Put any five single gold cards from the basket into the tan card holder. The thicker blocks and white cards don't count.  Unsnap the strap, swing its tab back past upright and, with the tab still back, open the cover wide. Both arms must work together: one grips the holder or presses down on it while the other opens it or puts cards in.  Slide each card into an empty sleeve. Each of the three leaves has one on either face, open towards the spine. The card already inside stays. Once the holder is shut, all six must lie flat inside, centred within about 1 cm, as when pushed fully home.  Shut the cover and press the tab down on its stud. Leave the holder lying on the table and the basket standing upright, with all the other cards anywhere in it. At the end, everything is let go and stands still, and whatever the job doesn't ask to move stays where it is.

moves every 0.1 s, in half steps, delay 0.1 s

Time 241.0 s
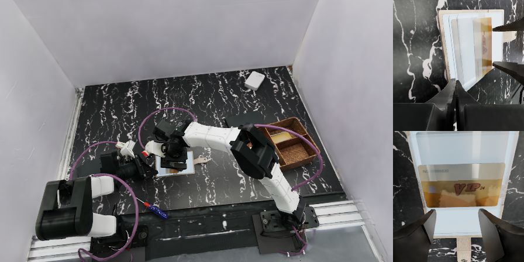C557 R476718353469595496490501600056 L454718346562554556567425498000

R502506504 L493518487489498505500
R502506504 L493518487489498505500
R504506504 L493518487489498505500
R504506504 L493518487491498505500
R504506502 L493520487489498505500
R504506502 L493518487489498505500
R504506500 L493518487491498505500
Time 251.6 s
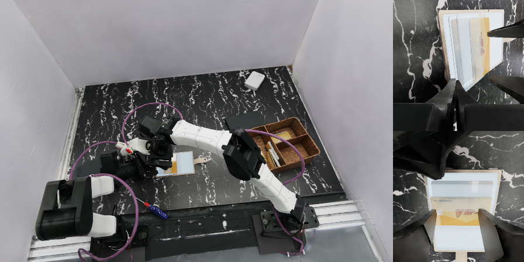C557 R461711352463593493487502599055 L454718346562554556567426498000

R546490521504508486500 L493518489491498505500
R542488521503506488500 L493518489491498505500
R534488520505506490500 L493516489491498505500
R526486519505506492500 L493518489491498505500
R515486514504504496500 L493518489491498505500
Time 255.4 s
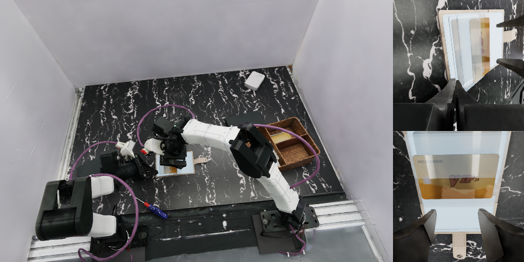C557 R475716355471595495489502599055 L454718346562554556567426498000

R488522497 L493516489491498505500
R488514497 L493516489491498505500
R488512497 L493518489491498505500
R488512497 L495518489491498505500
R488512497 L495516489491498505500
R490512497 L493516489491498505500
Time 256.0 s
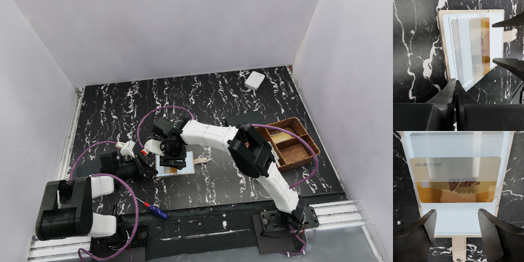C557 R475718355471596495489502599055 L454718346562554556567426498000

R494510495 L493518489491498505500
R500508496 L493516489491498505500
R504506498 L493516489491498505500
R504506498 L493516489491498505500
R504506498 L493516489491498505500
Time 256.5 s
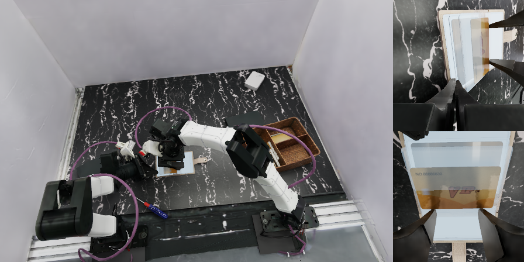C557 R473718354471596495489501599055 L454718346562554556567426498000

R504504498 L495516489491498505500
R506504499 L493516489491498505500
R506504499 L493516489491498505500
R506504499 L493516489491498505500
R506504499 L495518489491498505500
R506504499 L493518489491498505500
R502504498 L493518489491498505500
R496504498 L493516489491498505500
R492502497 L495516489491498505500
R488502497 L493516489491498505500
R489500495 L493516489491498505500
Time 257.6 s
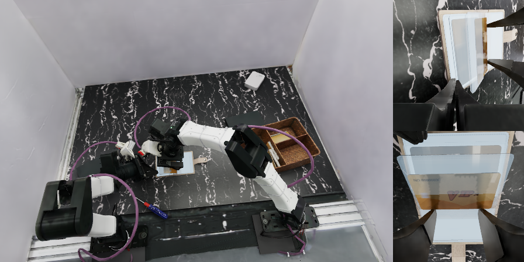C557 R472719355471596495489501599055 L454718346562554556567426498000

R489494495 L493518489491498505500
R485494494 L493518489491498505500
R481492494 L493518489491498505500
R481492494 L493518489491498505500
R485492494 L495516489491498505500
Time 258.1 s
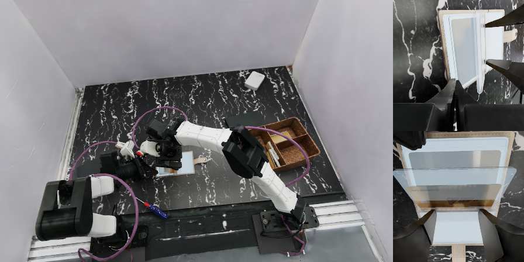C557 R471719355474596495490502599055 L454718346562554556567426498000

R485492494499498506500 L495518489491498505500
R485492494499498506500 L493518489491498505500
R485492494499498506500 L493518489491498505500
R485492494499498506500 L493518489491498505500
R485492494499498506500 L493516489491498505500
R485492494499498506500 L493516489491498505500
R487492494499498506500 L493516489491498505500
R488494497499498506500 L495516489491498505500
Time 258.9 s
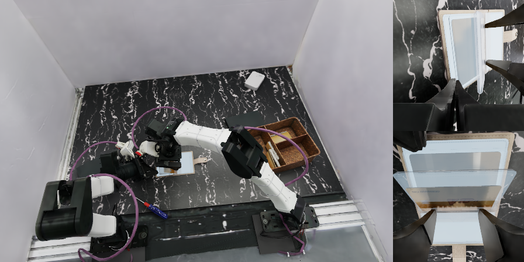C557 R471719354474597495490502599055 L454718346562554557567426498000

R490494497 L495518489491498505500
R490496499 L493516489491498505500
R492496499 L493516489491498505500
R492496499 L493518489491498505500
R492496499 L493518489491498505500
R492496499 L493516489491498505500
R492496499 L493516489491498505500
R494496499 L495518489491498505500
R494496499 L495518489491498505500
R494496499 L493516489491498505500
R494496499 L493518489491498505500
R494496499 L493518489491498505500
R494496499 L493518489491498505500
R494496499 L493516489491498505500
R494496499 L493516489491498505500
R494496499 L495516489491498505500
R496496500 L495518489491498505500
R496496500 L493516489491498505500
R496496500 L493516489491498505500
R496496500 L493518489491498505500
R496498502 L495516489491498505500
R496498500 L495516489491498505500
L493516489491498505500
R498498502 L493516489491498505500
L493516489491498505500
R496504500 L495516489491498505500
R492508499 L495516489491498505500
R488508499 L493518489491498505500
R484506500 L493516489491498505500
R478504500 L493518489491498505500
R476504499 L495516489491498505500
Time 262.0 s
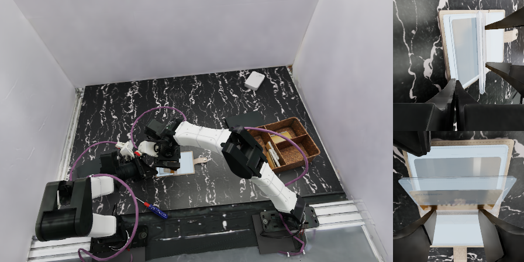C557 R469718354471596495490502599055 L454718346562555557567426498000

R480508498 L495516489491498505500
R488514497 L495518489491498505500
R500516498501502492500 L493518489491498505500
R516520502502504486500 L493516489492498503500
R531522507502506482500 L493518489491498505500
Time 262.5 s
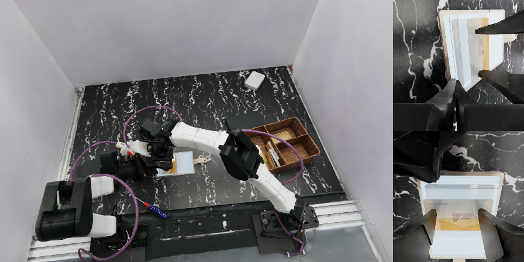C557 R461716352464593494486501599055 L454718346562555557567426498000

R537522512502506480500 L495518489491498505500
R539522514502508480500 L497518490491498505500
R539522514502508480500 L495518489491498505500
R539522514502506480500 L493518489491498505500
R539520512502506480500 L495518487491498505500
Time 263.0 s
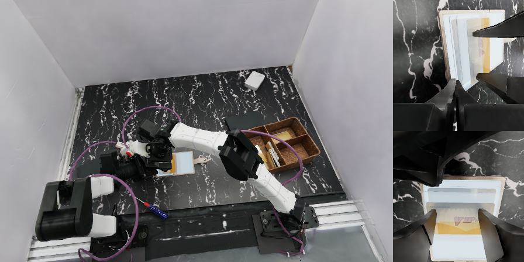C557 R460716352464593493486502599055 L454718346562555557567426499000

R539520512502506482500 L495518487491498505500
R535520508502506484500 L495518487491500505500
R530518503500504486500 L495518487493500505500
R526518501499504488500 L495518487493500505500
R526518501499502488500 L495518487493500505500
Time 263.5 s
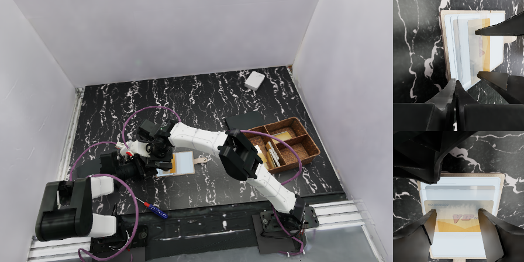C557 R461716352466594495487501599055 L454718346561555557567426500000

R522518500499502490500 L495518487493500505500
R520516500499502492500 L495518487493500505500
R520516500499502492500 L495518487493500505500
R520516498499502492500 L495518487493500505500
R520516498497502492500 L495518487493500505500
R520516498497502492500 L495518487493502505500
R521516496497502492500 L495518487493502505500
R518516498497502492500 L495518487493502505500
R518516498497502492500 L495518487493502505500
R518516498497502492500 L495518487493502505500
R518516498497502492500 L495518487493502505500
R518516498497502492500 L495518487493502505500
R518516498497502492500 L495518487493502505500
R514502498497502492500 L495518487493502505500
R512488497497502492500 L495518487493502505500
R522468498497500494500 L497518488493502505500
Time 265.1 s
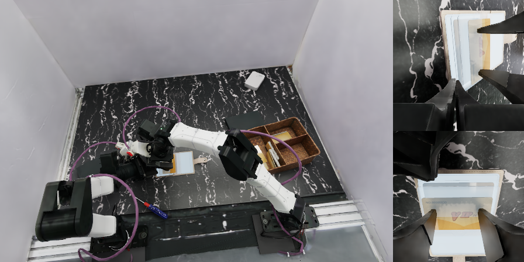C557 R462716353469595495488501599055 L454718346561555557567426500000

R528450499 L497518488493502505500
R522450500500514502489 L497516488493502505500
R510448503503528508489 L495516487493502505500
R500444504506542515491 L495518487493502505500
R489438505508550519500 L495516489493502505500
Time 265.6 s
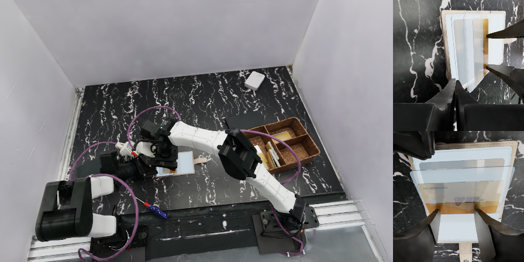C557 R470718352480598495496504600045 L454718346561555557567426500000

R475428509513552528500 L497516490495502506500
R475424509513554528500 L497516490493502505500
R475428509513554530500 L495516489493500505500
R471430511513556532500 L497518488493500505500
R469432509514556534500 L497516488493500505500
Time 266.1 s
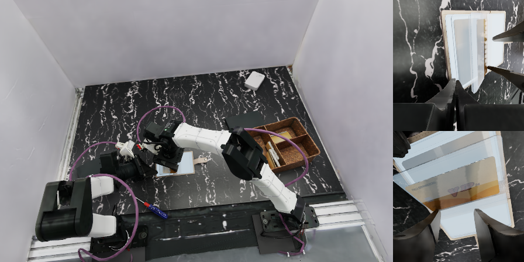C557 R474718352481598505530501595044 L454718346561555557567426500000

R465432510514554538500 L495518487493500505500
R463432508514554540500 L495518487493500505500
R459434508514552540500 L497518488493500505500
R457434505514552542500 L497518488493500505500
R457436505514552542500 L497518488493500505500
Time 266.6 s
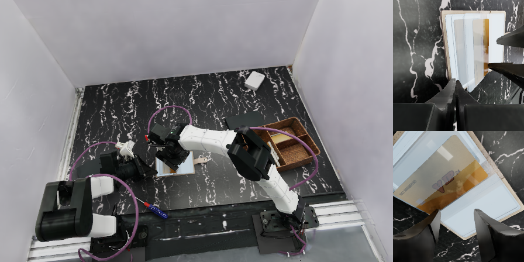C557 R475718353480597516557499582044 L454718346561555557567426500000

R459436504513552544500 L495518487493500505500
R459438506513550544500 L497518488493500505500
R459440506513550546500 L497518488493500505500
R461442506511550545500 L497518488493500505500
R463444504511550545500 L495518487493500505500
